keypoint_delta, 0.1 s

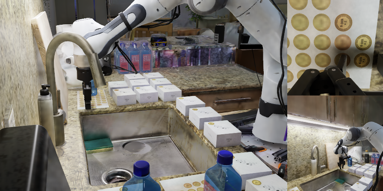R -228 445 1197, 0 100 0, 21 0 -98, 40. Camera 459, 0 32 95, 100 0 0

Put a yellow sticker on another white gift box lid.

R500500500507500470494500530
